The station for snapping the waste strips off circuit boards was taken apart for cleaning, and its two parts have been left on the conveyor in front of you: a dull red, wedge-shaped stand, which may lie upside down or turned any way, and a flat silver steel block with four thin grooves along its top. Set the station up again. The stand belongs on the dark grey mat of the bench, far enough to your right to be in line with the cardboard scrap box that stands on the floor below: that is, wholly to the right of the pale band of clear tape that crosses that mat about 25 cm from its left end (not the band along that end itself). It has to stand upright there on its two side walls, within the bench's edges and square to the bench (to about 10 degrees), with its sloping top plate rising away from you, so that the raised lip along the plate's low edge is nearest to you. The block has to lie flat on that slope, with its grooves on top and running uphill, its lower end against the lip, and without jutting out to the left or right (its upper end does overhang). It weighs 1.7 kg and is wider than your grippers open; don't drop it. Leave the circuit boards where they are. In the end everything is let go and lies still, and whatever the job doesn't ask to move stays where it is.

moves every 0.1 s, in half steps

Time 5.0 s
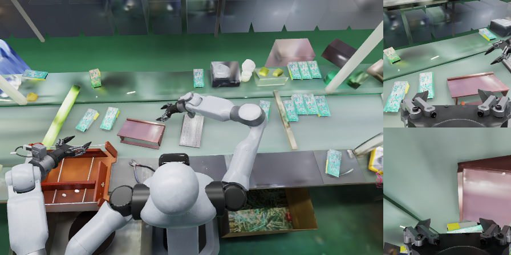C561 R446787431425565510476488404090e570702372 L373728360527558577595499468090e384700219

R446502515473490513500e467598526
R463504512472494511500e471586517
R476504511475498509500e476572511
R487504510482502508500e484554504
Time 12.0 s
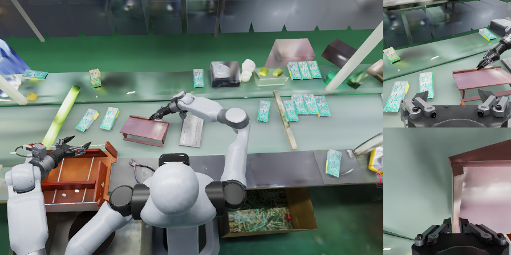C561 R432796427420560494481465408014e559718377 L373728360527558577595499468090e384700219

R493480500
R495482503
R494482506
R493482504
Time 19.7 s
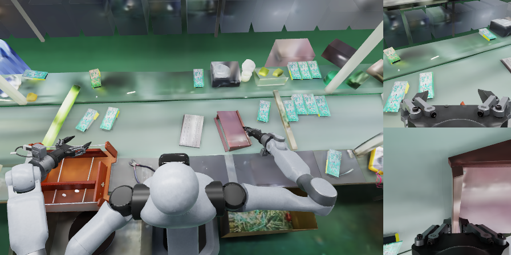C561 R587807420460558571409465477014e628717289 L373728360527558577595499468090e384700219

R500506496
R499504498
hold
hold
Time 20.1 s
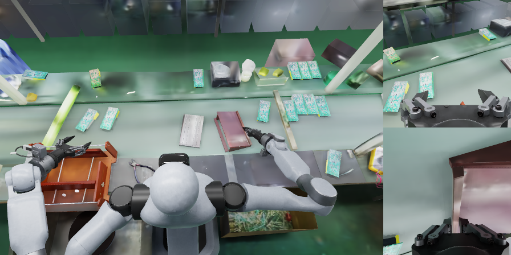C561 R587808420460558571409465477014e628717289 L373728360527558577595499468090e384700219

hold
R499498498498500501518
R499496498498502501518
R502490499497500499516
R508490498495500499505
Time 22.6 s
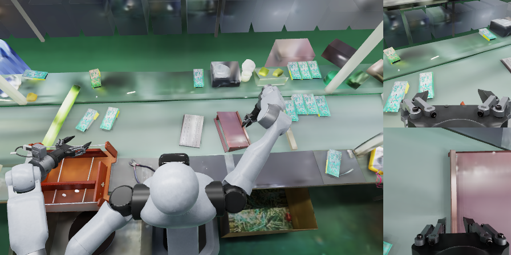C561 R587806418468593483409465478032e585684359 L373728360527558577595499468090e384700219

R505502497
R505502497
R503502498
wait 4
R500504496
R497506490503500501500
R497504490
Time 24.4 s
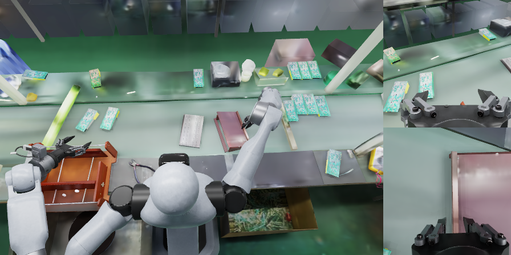C561 R587808417468593484409465478032e577682363 L373728360527558577595499468090e384700219

hold
hold
R498500501501502502468
R498500501501502502468
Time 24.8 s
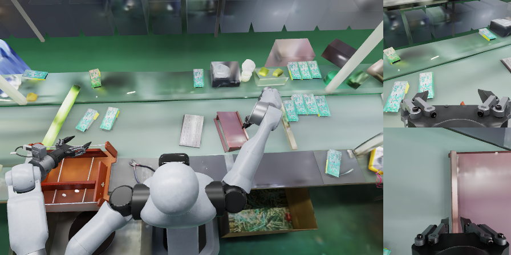C561 R587808417468593485409465478017e577682363 L373728360527558577595499468090e384700219

R502500499500500500478
R502500499500500500489
R502500499500500500489
R502500499500500500489
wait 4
R502486496
R503470494500504500490
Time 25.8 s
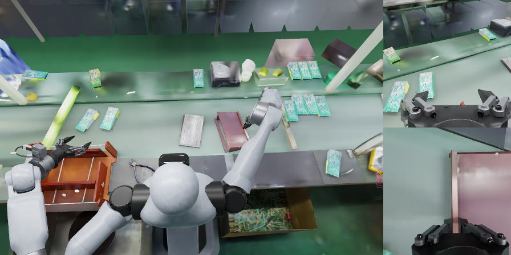C561 R588807415468593484409465478012e577681362 L373728360527558577595499468090e384700219

R509454479501514502490
R512444468503520501490e477440476
R520454450501526502490e472438475
R523468440500528500490
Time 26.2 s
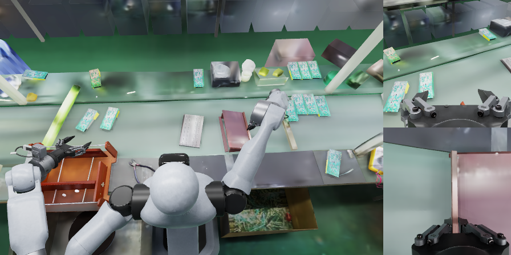C561 R592799407466594489406465492012e575671357 L373728360527558577595499468090e384700219

R521480449500524500490
R514482448501524502490e484464479
R515482445502528503490e476464482
R517486449500524500490
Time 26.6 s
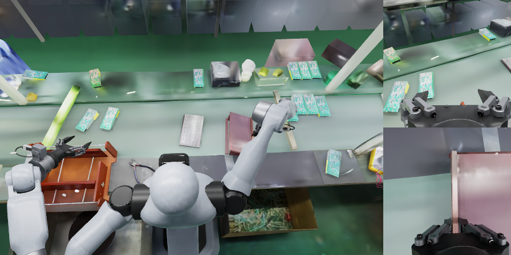C561 R596797395465593495407465509012e574664352 L373728360527558577595499468090e384700219

R517488449500526500490
R511486447503528501490
R511488455503524501490e477480492
R509492451501526502490e472484500
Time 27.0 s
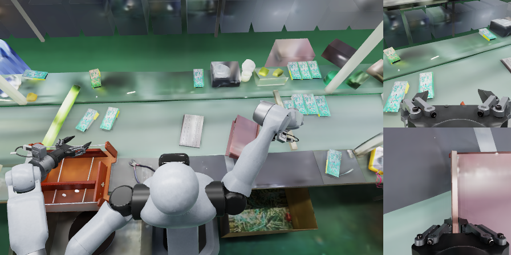C561 R600796385464593503410465526012e573659348 L373728360527558577595499468090e384700219

R511492443500528500490
R512492452500522500490
R507490457501524502490
R510490448503532501490e487484489
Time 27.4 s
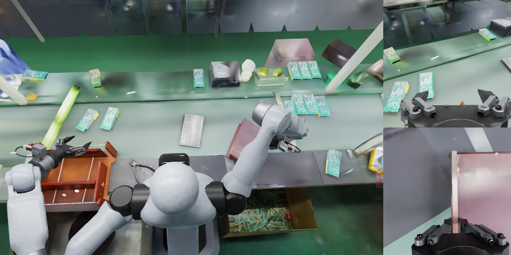C561 R602795374466593508416465542012e571656346 L373728360527558577595499468090e384700219

R509492456503524501490e483490498
R505492453500524500490
R506490450503532501490
R506492458502522499490
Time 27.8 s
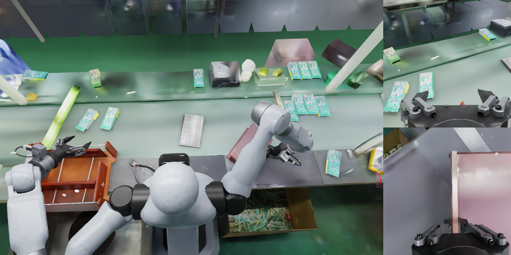C561 R604795362468594514425466557012e569654344 L373728360527558577595499468090e384700219

R504492459503524501490
R504490451503532501490
R508490433500538500490
R504492435500538500490
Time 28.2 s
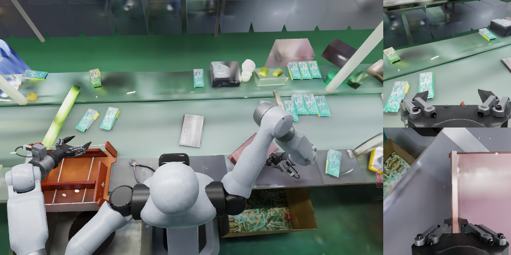C561 R605794351472594521440466572012e569651341 L373728360527558577595499468090e384700219

R502492439502538499490
R501492442502538499490
R499492443502538499490
R501494446502538499490
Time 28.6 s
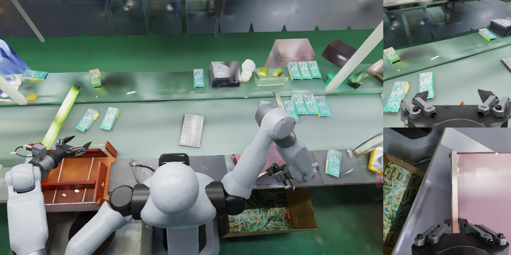C561 R605793338479594528461466586012e569649338 L373728360527558577595499468090e384700219

R500496447502538499490
R501500449502538499490
R498510453503536501490
R498516464503532501490
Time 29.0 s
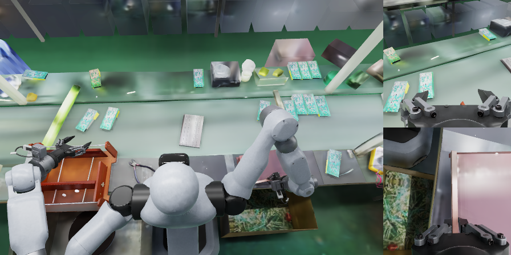C561 R605795327486593533484465592012e572650337 L373728360527558577595499468090e384700219

R498516473502526499490e518516511
R501516486502514499490e514516513
R501518495502508499490
R504516502
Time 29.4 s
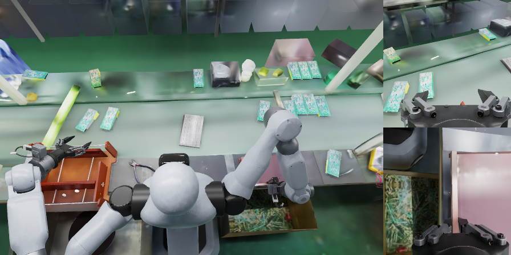C561 R604798324490593534493465593012e576653338 L373728360527558577595499468090e384700219

R501514502
R501512502500504500490
R502512503
R502512503
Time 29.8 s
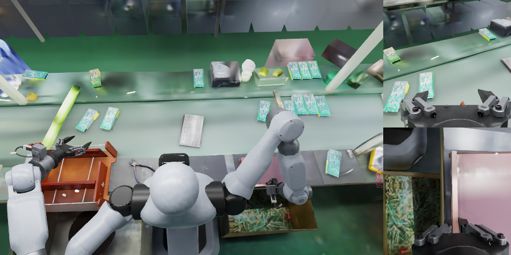C561 R604801323490594534495466594012e579655339 L373728360527558577595499468090e384700219

R504508502
R505502504
R506498506
R504498507
R504498507
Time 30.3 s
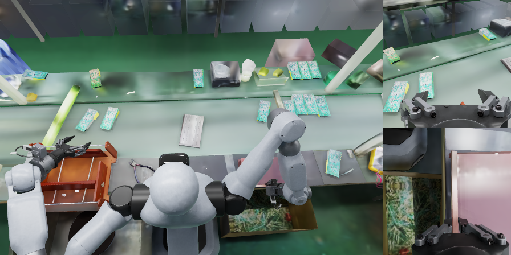C561 R604802323490594534495465594012e580655338 L373728360527558577595499468090e384700219

R504498507
R505498504
R505498504
R502498503
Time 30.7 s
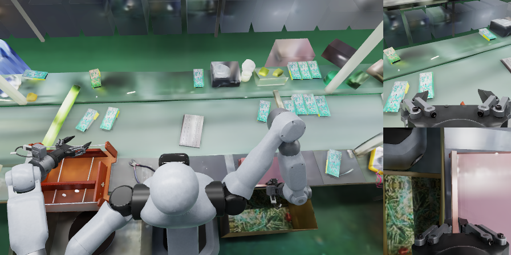C561 R604802323490593534495465594012e580655339 L373728360527558577595499468090e384700219

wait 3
R501498502
R502494503
R502498503
R503504501
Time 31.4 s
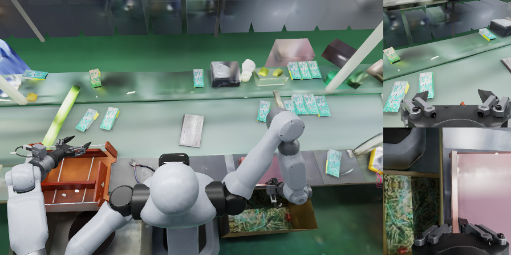C561 R605802324491593535495465594012e579655339 L373728360527558577595499468090e384700219

R502508499
R501508497
R502508499
R502508499
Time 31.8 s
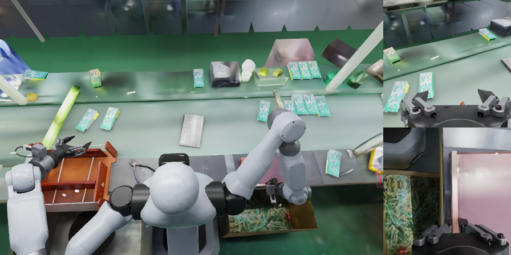C561 R605803324491593535495465593012e581656339 L373728360527558577595499468090e384700219

R499508498
R499508498
R500508496
R500508496
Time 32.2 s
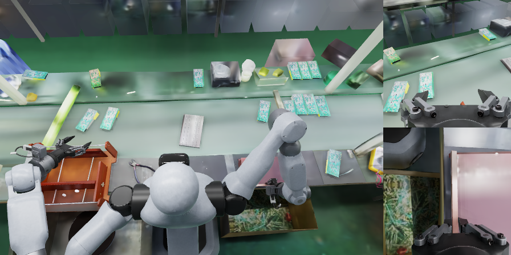C561 R605804324491593535495465593012e582657339 L373728360527558577595499468090e384700219

R501508497
R499508498
R501504497
R501498497
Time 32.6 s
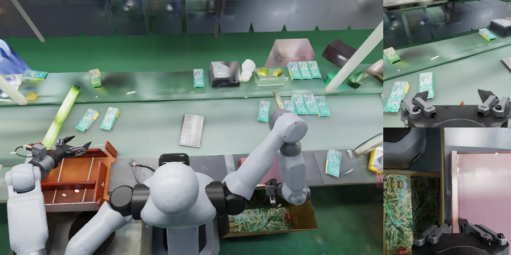C561 R605805324491593535495465593012e583657339 L373728360527558577595499468090e384700219

hold
hold
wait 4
R499498505
R496496509
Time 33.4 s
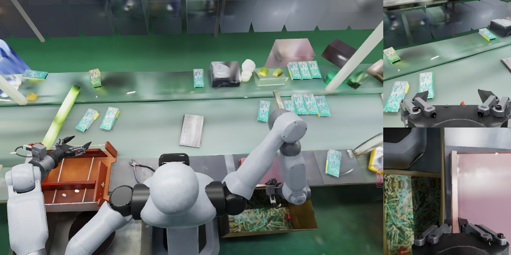C561 R605804324491593534495465594012e582657339 L373728360527558577595499468090e384700219

R496496509
R493500508
R494500513
R492500514
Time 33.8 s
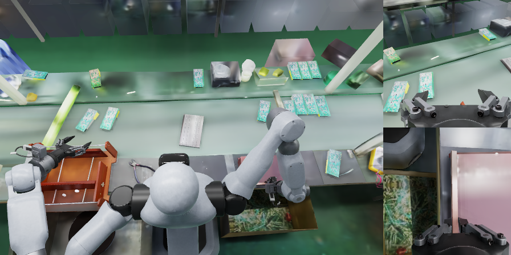C561 R604804326491593535495465593012e580656339 L373728360527558577595499468090e384700219

R494502513
R493504511
R493504508
R495504503
